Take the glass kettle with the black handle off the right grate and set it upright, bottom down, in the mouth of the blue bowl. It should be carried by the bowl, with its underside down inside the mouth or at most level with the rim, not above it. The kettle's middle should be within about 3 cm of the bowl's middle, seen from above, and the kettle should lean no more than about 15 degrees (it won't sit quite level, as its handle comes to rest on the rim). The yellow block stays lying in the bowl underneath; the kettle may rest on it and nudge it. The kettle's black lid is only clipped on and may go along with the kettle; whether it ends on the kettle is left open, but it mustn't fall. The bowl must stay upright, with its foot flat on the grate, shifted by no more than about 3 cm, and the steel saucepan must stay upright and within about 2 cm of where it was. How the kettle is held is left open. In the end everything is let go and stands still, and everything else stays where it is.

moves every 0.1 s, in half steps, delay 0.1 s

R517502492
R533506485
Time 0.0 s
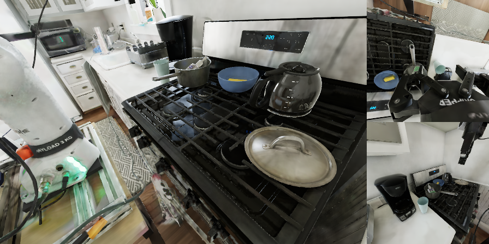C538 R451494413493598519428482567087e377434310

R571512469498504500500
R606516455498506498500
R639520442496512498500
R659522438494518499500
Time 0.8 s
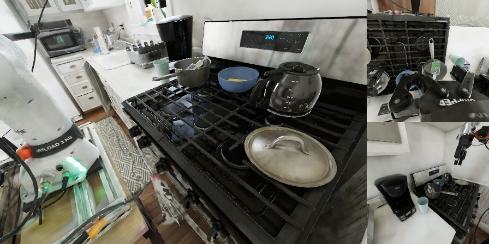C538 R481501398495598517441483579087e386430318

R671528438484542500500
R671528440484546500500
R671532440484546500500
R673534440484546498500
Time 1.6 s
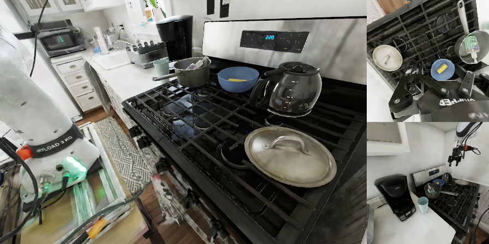C538 R525512378499600506479494598087e414430335

R663556441490528499500
R657558446492522499500
R634556458494514499500
R616552470498510498500
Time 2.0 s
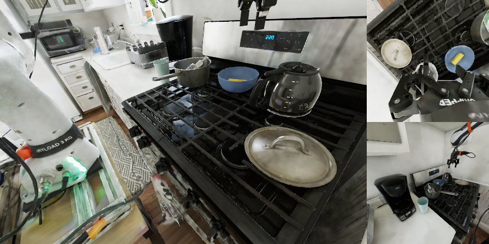C538 R546521368499600500492500600087e430436341

R589542483
R567530489
R546514495
R530500499
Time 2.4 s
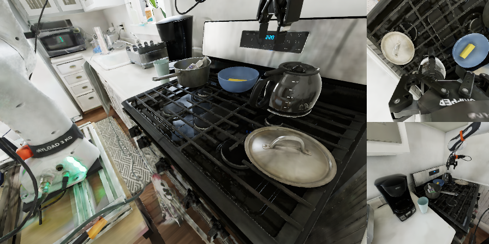C538 R558530364499600498496502600087e441442345

R522492502
R516490500
R514492501
R512494499
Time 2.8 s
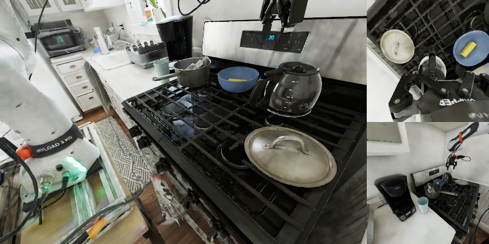C538 R559530365499600498496502600087e443443345

R510496499
R508498499
R504500500
hold
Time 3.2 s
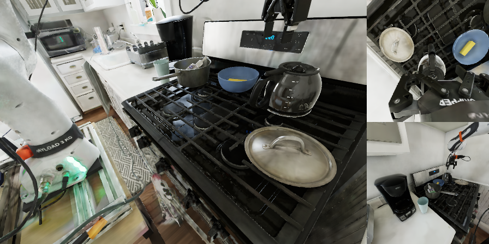C538 R560529364500600500495500600087e443443345

hold
hold
hold
hold
R504514496500498500488
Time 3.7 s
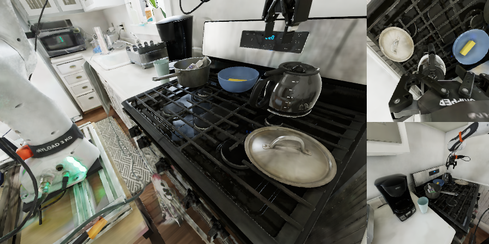C538 R561529364500600500495500600087e444444345

R511530491500498502488
R519564486500494502490
R528594481500490502500
R527612485500492500500
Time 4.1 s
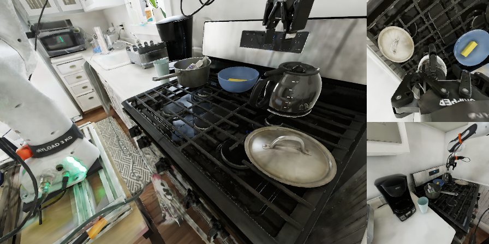C538 R561533363499600500493500600075e445445345

R519620490
R510606497
R500590502
R496564504
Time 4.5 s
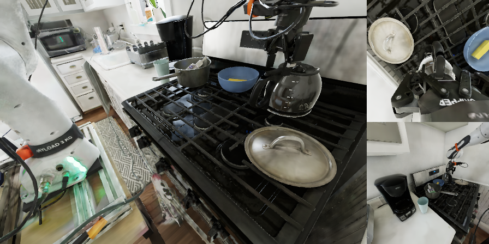C538 R565552361498600499491501600075e452451347

R494544505
R494524505
R492510505
R492502505
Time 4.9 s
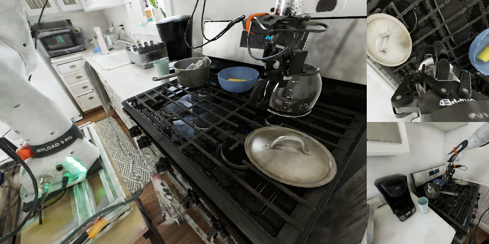C538 R565558361498600499491501600075e453453348

R492500505
R492500503
R492500503
R492500503
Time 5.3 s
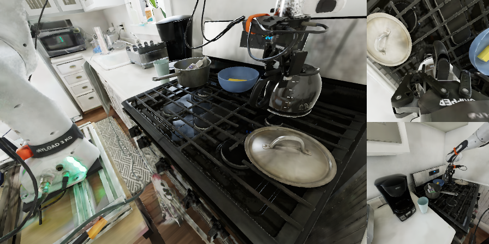C538 R565558362498600499490501600075e454453348

R490498501
R492496501
R492494499
R496494498
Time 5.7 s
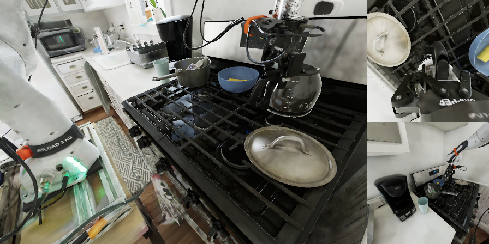C538 R564558362499600500490500600075e453452347

R498496498
hold
hold
hold
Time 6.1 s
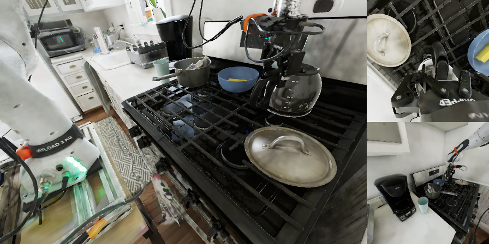C538 R564558362499600500490500600075e452451347

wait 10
R502502500498500500460
R502502500498500500460
R502502500498500500460
R502502500498500500460
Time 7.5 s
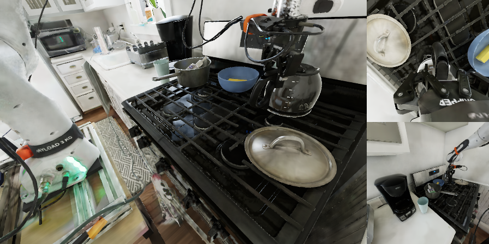C538 R564558362499600500490500600053e452451347

R502500500498500500460
R504500500500500500460
R504500500500500500466
R504500500500500500469
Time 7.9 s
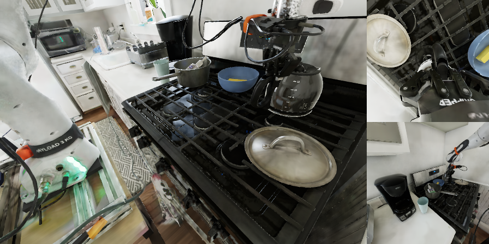C538 R564558362499600500490500600031e452452347

R502500500500500500469
R502500500500500500469
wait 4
R500486500
R500474500
R496444502
R494414505
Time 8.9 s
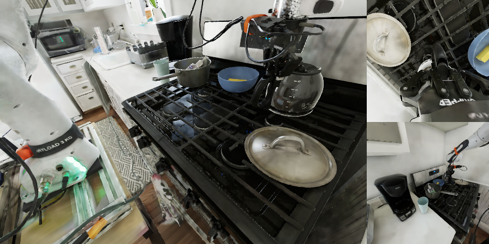C538 R564557362499600500490500600031e452451347

R485378512500484500490
R473350515500468500490
R466354518500444500490
R460372518500426500490
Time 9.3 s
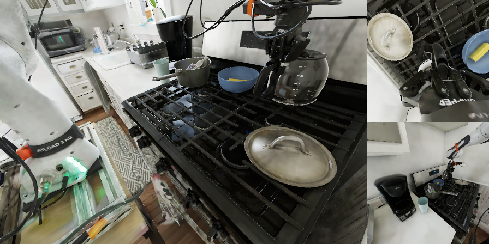C538 R565546363499600499481501598031e450450346

R462404518502416502490
R467430515500412502490
R478448516500410504490
R486456518498408504490
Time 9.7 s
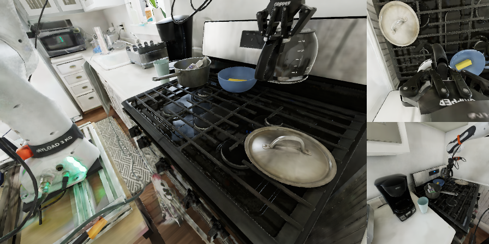C538 R561534366499600498443501582031e446446345

R493462527498408504490
R499464532497408506490
R504468544495408507490
R511472551493408507490
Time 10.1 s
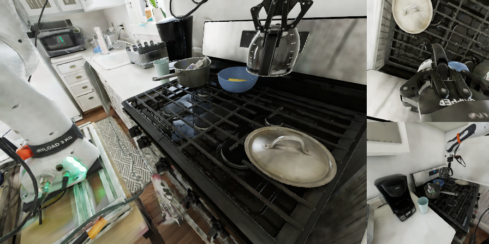C538 R560530371497600495409500542031e447446346

R512476563490408505490
R513478573488408503490
R504480584486412503490
R496482595486414501490
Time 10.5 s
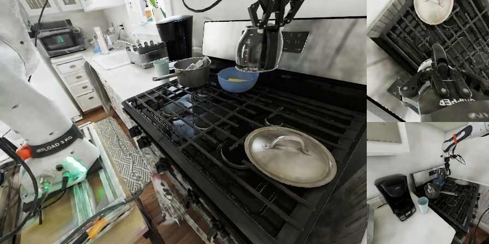C538 R562530380499599488400499497031e449449349

R486486598488428501490
R477490595490442499490
R475492573492462499490
R479494552496476498490
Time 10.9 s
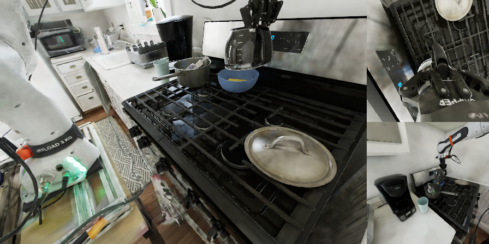C538 R560531394503598483406497466031e450451354

R487490527498488498490
R495488511500492498490
R498486502
R498484502
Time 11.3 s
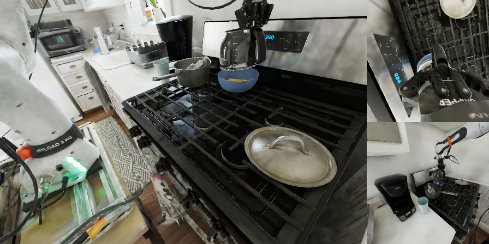C538 R558532397504598482407496462031e449452355

R498484502
R498484502
R498484502
R496484502
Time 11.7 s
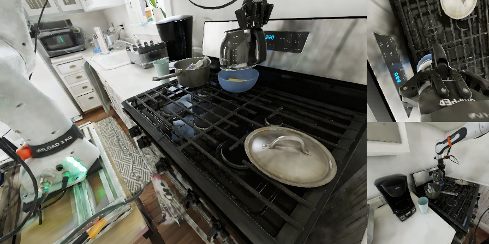C538 R559531397504598482408497461031e449451355

R496486502
R494490501
R494498501
R494502501
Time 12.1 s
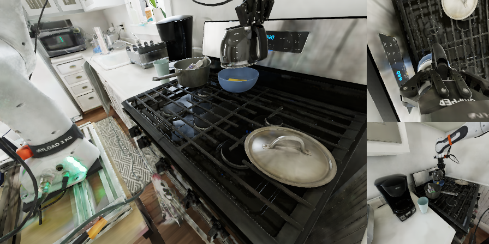C538 R559529398505598483408498461031e449451355

R494506499
R496506498
R498504496
hold
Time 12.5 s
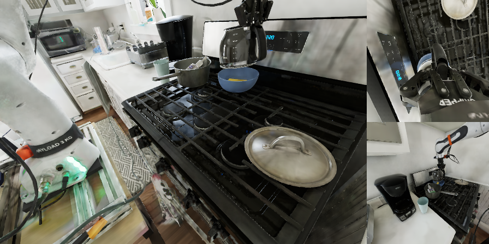C538 R558530398505598482408497461031e448451355

hold
hold
hold
hold
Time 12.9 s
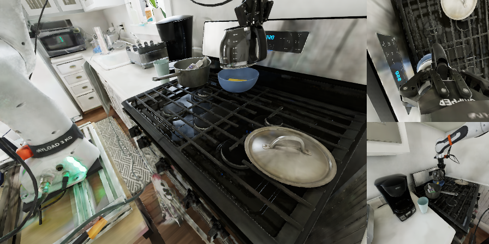C538 R558530397505598482408497461031e448451355

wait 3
R500506502
R500512502
R500514502
R500518502
R500520502
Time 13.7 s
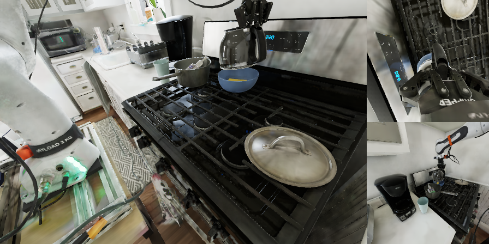C538 R558531397505598482408498460031e448450355

R500518502498502500490
R502518502
R502520502
R504518502
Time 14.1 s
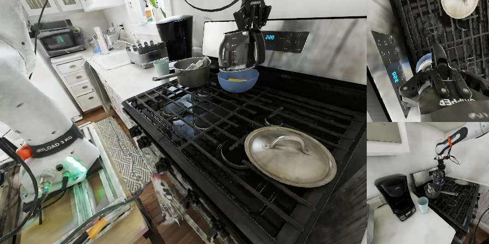C538 R557533397505598482408497460031e448450355

R506522501
R506522501
R506522503
R508522503
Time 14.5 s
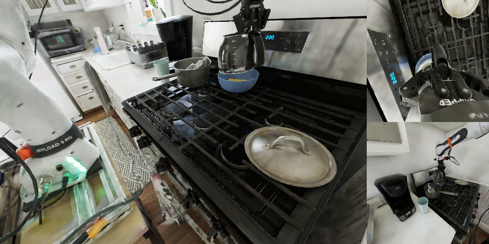C538 R557535397505598482408497460031e448450355

R508524503
R508522503
R510524501
R510526501
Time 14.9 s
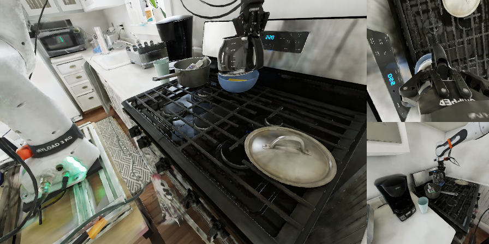C538 R557537397505598482409497460031e448450355

R510524501
R510526501
R510528501
R512524501
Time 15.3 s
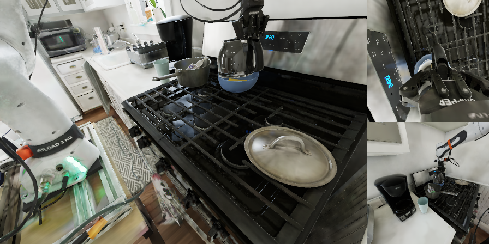C538 R557539397505598482409497460031e448451355

R512526501
R512526499
R512524501
R510524501
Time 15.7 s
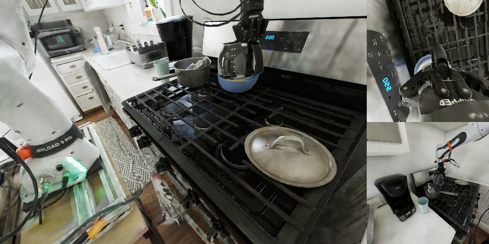C538 R557542396505598482409497460031e449451355

R510522501
R510522501
R510520499
R510520499
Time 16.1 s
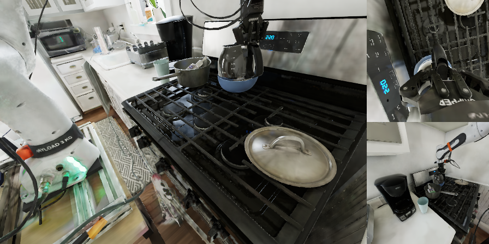C538 R557544396505598482409497459031e449451355

R510520499
R510520501
R512520501
R512522501
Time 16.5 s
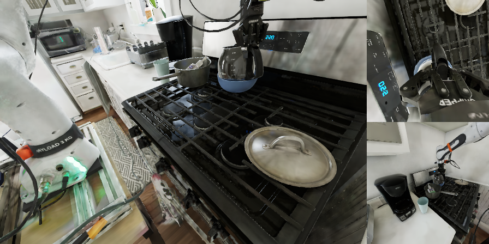C538 R557545396505598482409497459031e449451355

R512524499
R512524499
R510524499
R510524499
R510524499
R510524499
R500500500500500500490
hold
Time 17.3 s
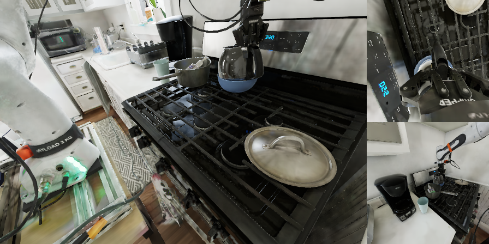C538 R557545396505598482408498460031e449451355

hold
hold
R500500500500500500540
R500500500500500500540
R500500498500500500540
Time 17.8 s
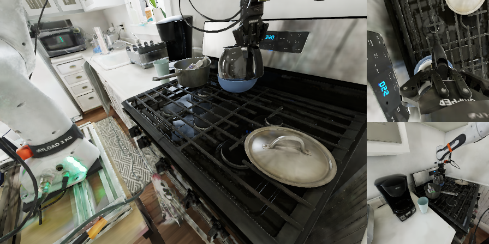C538 R557545396505598482408498460034e449451355

R500500500500500500537
R498488502500500500527
R497476506500500500518
R497450506500500500509
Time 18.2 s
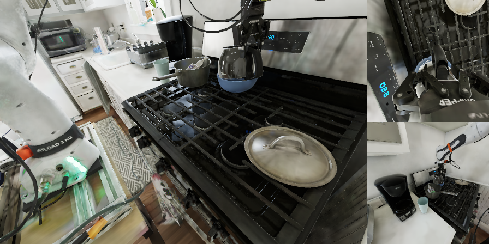C538 R558545396505598482408498460070e449451355

R497424506
R494394503
R490374497
R489376493
